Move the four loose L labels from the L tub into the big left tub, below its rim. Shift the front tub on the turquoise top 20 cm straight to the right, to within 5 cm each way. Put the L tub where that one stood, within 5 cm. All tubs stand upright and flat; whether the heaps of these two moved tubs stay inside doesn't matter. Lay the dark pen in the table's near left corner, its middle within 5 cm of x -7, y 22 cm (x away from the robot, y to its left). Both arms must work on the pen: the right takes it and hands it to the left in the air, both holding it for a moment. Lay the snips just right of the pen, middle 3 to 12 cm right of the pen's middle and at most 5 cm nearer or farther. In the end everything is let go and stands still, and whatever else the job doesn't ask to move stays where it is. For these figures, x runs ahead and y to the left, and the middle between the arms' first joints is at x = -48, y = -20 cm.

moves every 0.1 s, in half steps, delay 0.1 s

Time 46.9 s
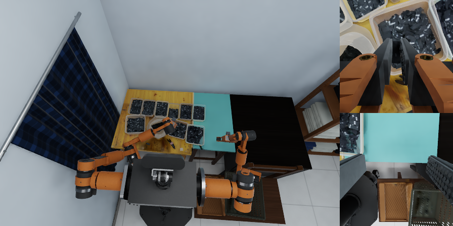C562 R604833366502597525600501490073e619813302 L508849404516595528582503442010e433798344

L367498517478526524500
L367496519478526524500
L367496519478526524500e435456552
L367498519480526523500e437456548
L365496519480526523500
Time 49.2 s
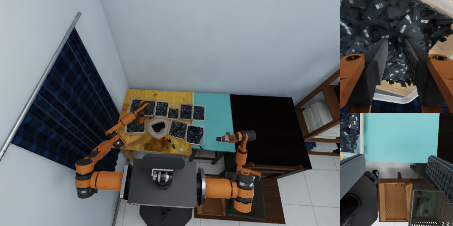C562 R604833366502597525600501490073e619813302 L435868413476596488541499409022e408785362

L526412500502498498500
L540390497504498496500
L584422496509496487506
L624466492513492479506
L640492489513492477507
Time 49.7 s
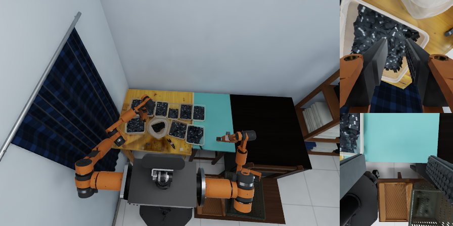C562 R604833366502597525600501490073e619813302 L453849412485599494545501411026e413782363

L642498489513492477505
L642502489513492477507
L642502489513492477505
L642500489513490477507
L642500489512490475505
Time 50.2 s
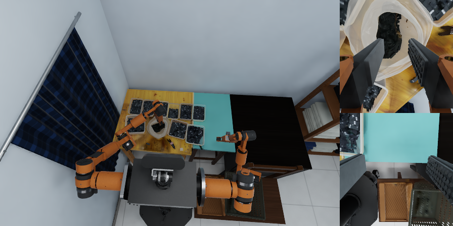C562 R604833366502597525600501490073e619813302 L490848410507600506554501416033e427786358

L640510489513492477507e545506479
L636520489513492479505e545504479
L606560491509494485500
L578600493505498490500
L546608493
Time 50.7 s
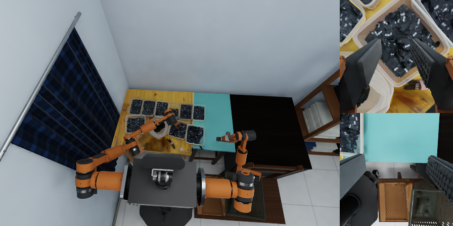C562 R604833366502597525600501490073e619813302 L520857408522596516559499419038e438788352

L528598494
L514570497
L506544498
L500522500
L498506500
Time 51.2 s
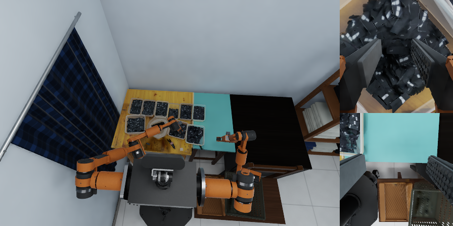C562 R604833366502597525600501490073e619813302 L524877407523596516559499419038e444789348

hold
hold
L502502500
hold
L502502498
L502502498
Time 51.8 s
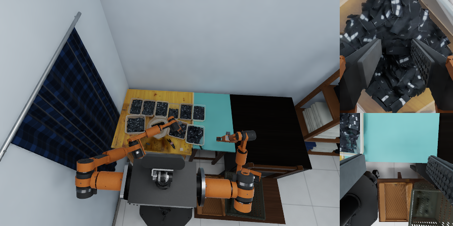C562 R604833366502597525600501490073e619813302 L524877407523596516559499419038e444789348

L502504498
L502504500
hold
L500504500
hold
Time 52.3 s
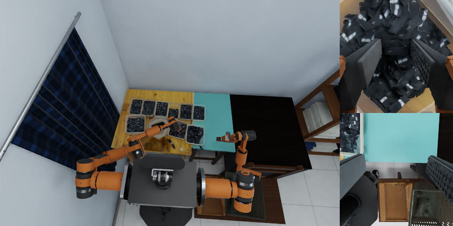C562 R604833366502597525600501490073e619813302 L525878407523596516559499419038e444789348

hold
hold
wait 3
L500498500500500500490
L500498500500500500490
L500498500500500500481
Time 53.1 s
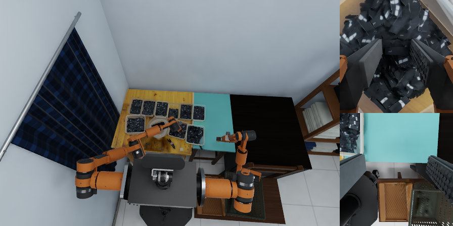C562 R604833366502597525600501490073e619813302 L525878407523596516559500419029e444789348

L500496500500500500489
L500496500500500500483
L500498500500500500490
L500498500500500500486
L500498500500500500494
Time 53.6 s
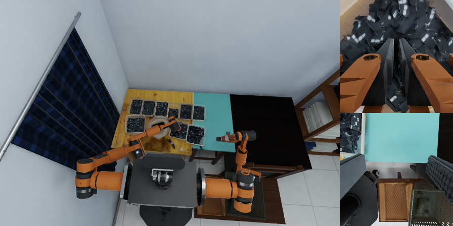C562 R604833366502597525600501490073e619813302 L525878407523596516559500419006e444789348

L500500498500500500495
L500500500500500500495
hold
hold
L496472500
L492444501
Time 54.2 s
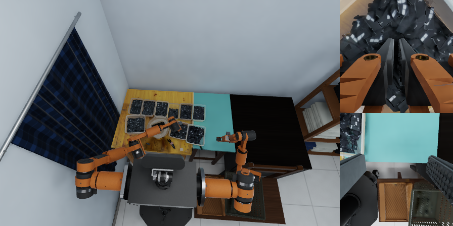C562 R604833366502597525600501490073e619813302 L524876406523596516559499419006e442788349

L482408501
L470384502
L432396506497504508495
L398418509491506515495
L374456510489506519495
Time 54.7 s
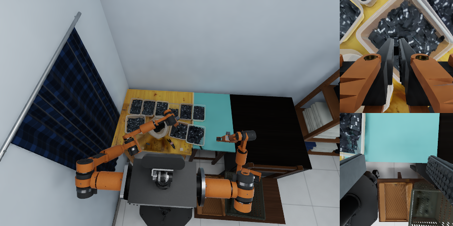C562 R604833366502597525600501490073e619813302 L514853407520597513557500418006e434787354

L364486511487508523495
L356498510486510525495
L358496509487510523495
L358498509487508523495
L358500509485508523495
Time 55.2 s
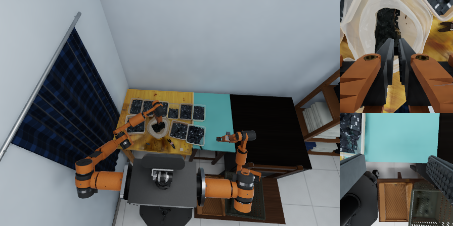C562 R604833366502597525600501490073e619813302 L478849409500600501550501413006e420783362

L358498511486510525495
L358498511488508525495
L380528508489506519495e464508498
L398560507491506515495e475522488
L442582502495502508495
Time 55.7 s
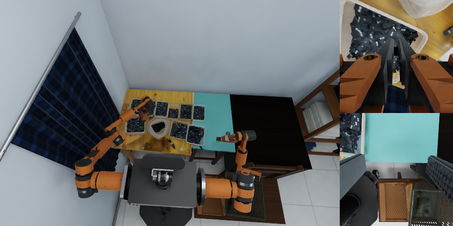C562 R604833366502597525600501490073e619813302 L444852412480597490542500409006e408781365

L476590502
L490570499
L494546498
L496522498500500500537
L500504500500500500537e508508493
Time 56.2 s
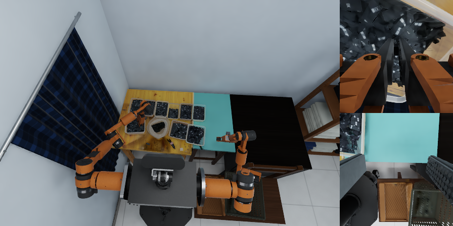C562 R604833366502597525600501490073e619813302 L437869412477597489542499409008e407785362

L500498500500500500530e508506495
L502500500500500500511
hold
hold
hold
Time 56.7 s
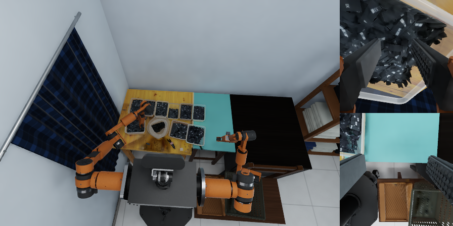C562 R604833366502597525600501490073e618814303 L437870412477597489542499409040e408786361

R485516515496502502494 L504472500
R470532528492502505494 L506446500
R453546543488502507486 L518412493502486500500
R443556552484504507490 L527390486504470500500
R440560556485504509484 L535412478508450497500
R440560556485504509490 L542444467510432497500
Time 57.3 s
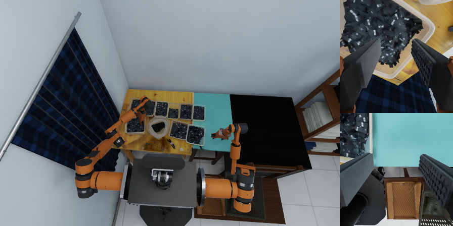C562 R592846377496599514599506486054e610813309 L442848409480597488562503422040e410785362

R440558556484504507484 L540468461508428497500
R440558556484504507491 L540478461508428497500
R451564545488504507489 L540484461510428497500
R462568535492502505495 L540484463510430497500
R481556517 L538484461508430495500
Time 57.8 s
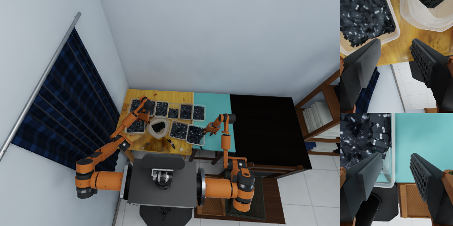C562 R579863389491600502598510482034e600812318 L453842399491599486598506480040e418792355

R492542505 L540482461510428495500
R498520500 L540482463510428497500
R500506498 L540484463508430497500e530526464
L534486468508438497500e516520473
L528488472508450497500
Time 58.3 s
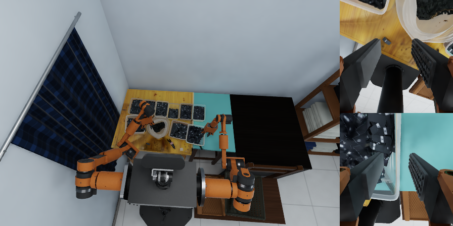C562 R578868390490600501598510482033e598812318 L462837390501600493589502546040e427799345

L521492481504464498500
L513494485502476498500
L506496494502488500500e486502505
L502500498e479500511
hold
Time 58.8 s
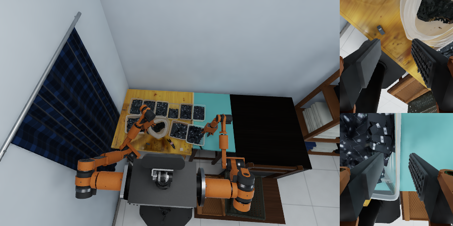C562 R578868390490600501598510482033e598812317 L465836386503600495578501563040e430802341

hold
hold
R496520498
R490540499
R492542499
R494534498
